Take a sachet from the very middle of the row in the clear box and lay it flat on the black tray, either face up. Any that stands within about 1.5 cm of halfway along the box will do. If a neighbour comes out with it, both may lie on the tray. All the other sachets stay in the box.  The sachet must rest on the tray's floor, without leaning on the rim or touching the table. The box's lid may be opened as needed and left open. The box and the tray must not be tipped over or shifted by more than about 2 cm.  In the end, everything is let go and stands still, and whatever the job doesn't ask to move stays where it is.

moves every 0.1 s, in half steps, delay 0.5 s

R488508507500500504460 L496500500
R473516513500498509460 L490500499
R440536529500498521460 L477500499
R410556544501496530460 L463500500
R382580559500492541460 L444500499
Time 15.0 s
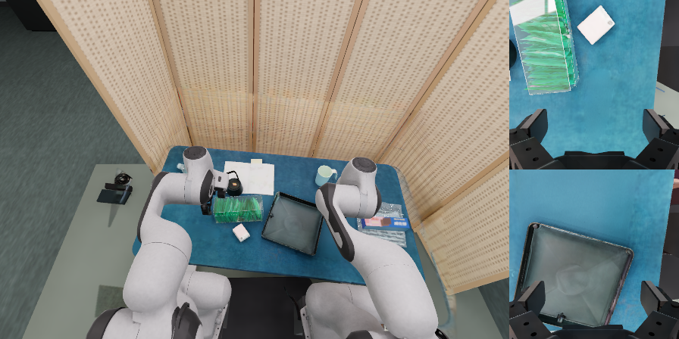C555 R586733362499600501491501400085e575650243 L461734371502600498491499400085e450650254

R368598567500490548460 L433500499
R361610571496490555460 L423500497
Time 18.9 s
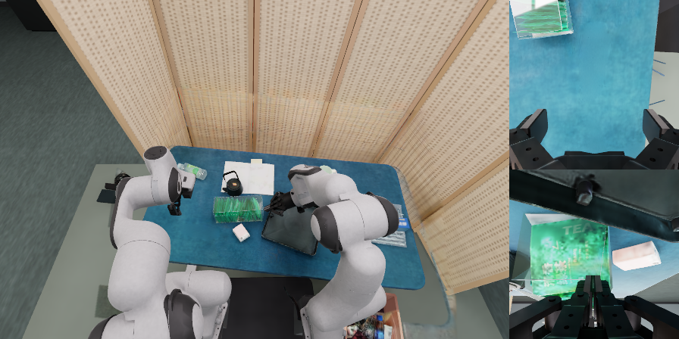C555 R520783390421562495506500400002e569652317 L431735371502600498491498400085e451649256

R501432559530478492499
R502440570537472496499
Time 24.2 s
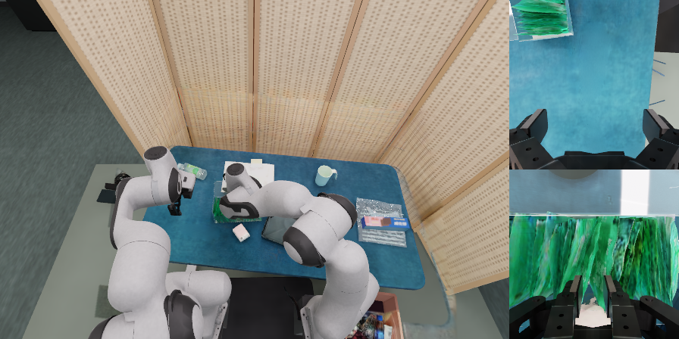C555 R487785393500600500600500504021e548657314 L431735371502600498491499400085e451649255

R499510503498500501512
R500486500498498501512
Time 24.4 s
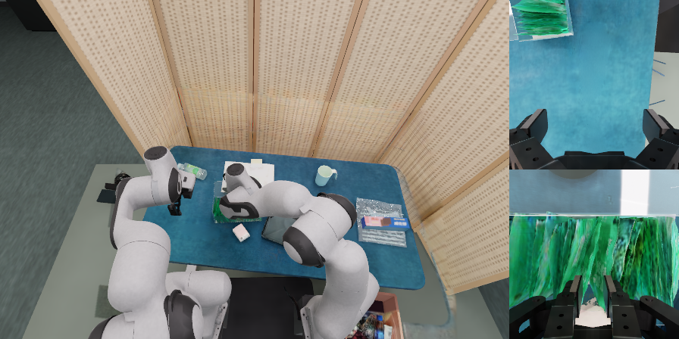C555 R487785393501600500600499504021e548657315 L431735371502600498491499400085e451649255

R499460498
R499454498
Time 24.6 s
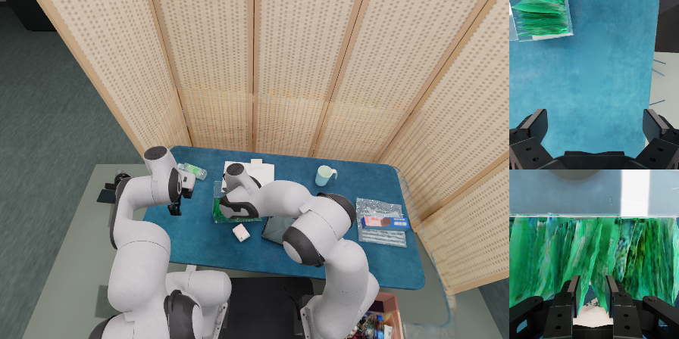C555 R487785393500600500600500504032e547658315 L431735371502600498491499400085e451649255

R501456493
R506462485
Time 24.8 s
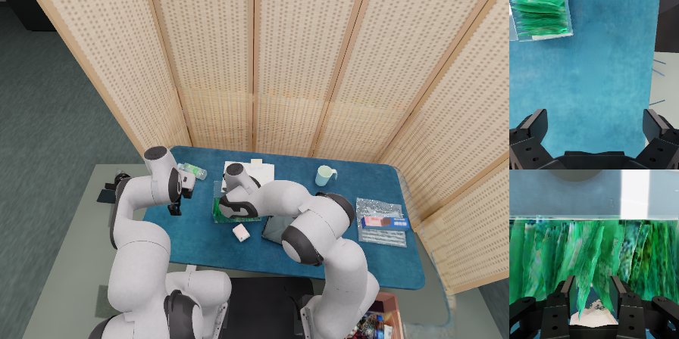C555 R487786394501600500600499504037e547658316 L431735371502600498491499400085e451649255

R508468482
R510472481
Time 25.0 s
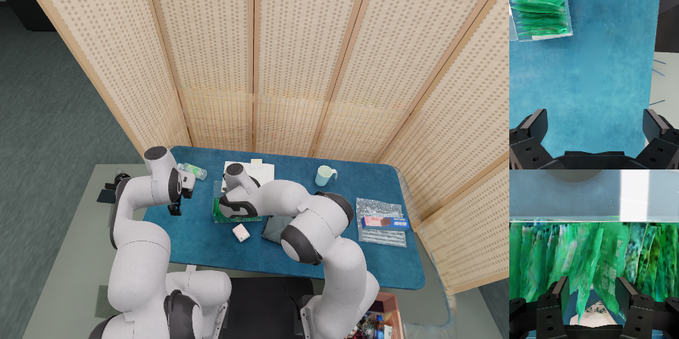C555 R486787394501600500600499504044e547659316 L431735371502600498491499400085e451649255

R510472481
R510474481496498497475
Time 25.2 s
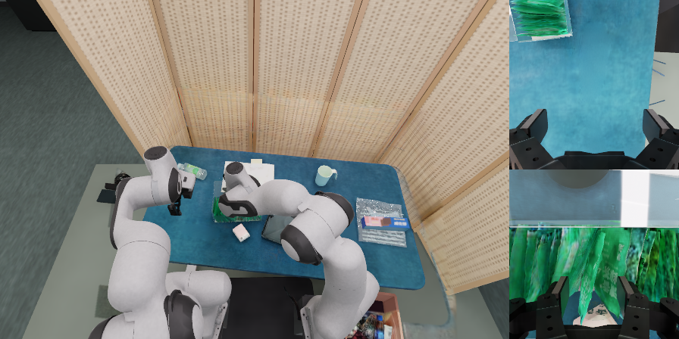C555 R486786396500600501600500504044e547659316 L431735371502600498491499400085e451649255

R510474481496498497475
R510474481496498497479
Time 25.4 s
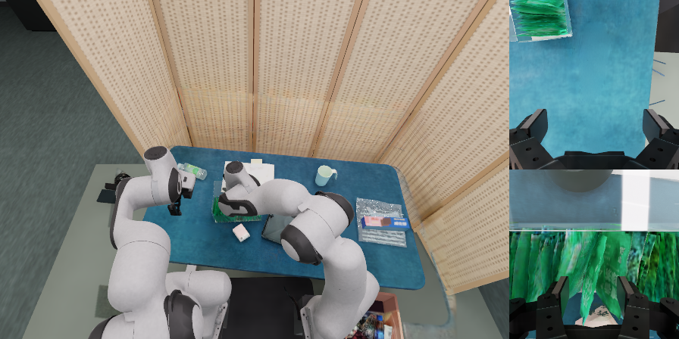C555 R485785396499600501600500504044e547659316 L431735371502600498491499400085e451649255

R510474481496498497488
R510474481
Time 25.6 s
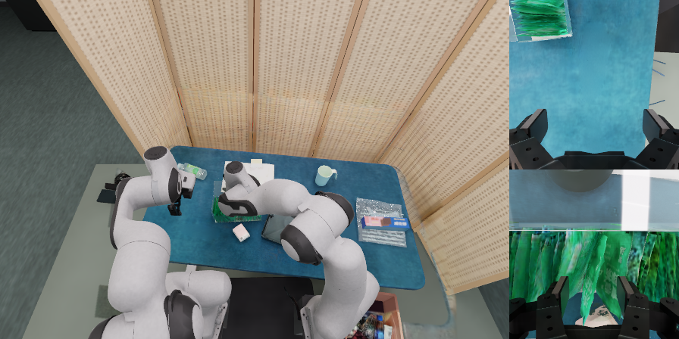C555 R485785396499600501600500504044e547659316 L431735371502600498491499400085e451649255

R510474481
R508478486
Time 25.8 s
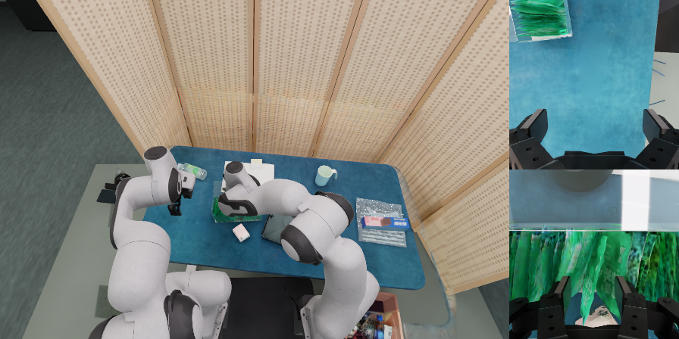C555 R485785396499600501600500504032e547659316 L431735371502600498491499400085e451649255

R508486489
R507496492
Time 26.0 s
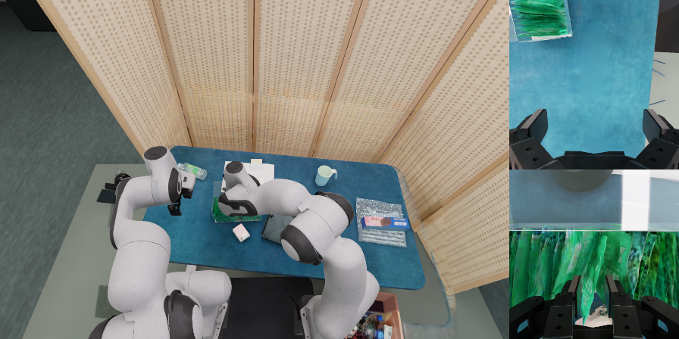C555 R485785396500600501600500504019e547658316 L431735371502600498491499400085e451649255

R505504493
R504506495
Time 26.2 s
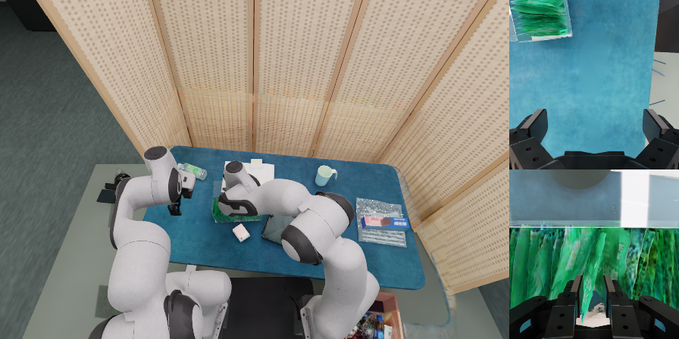C555 R486784395500600500600500504019e547658316 L431735371502600498491499400085e451649255

R501506497
hold
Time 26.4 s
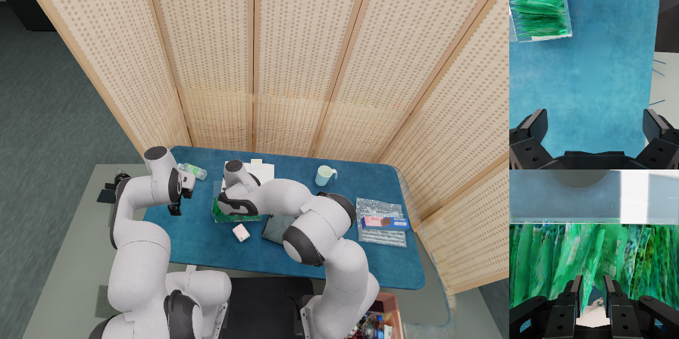C555 R486781395500600500600500504019e548657315 L431735371502600498491499400085e451649255

R497500504
R496500505
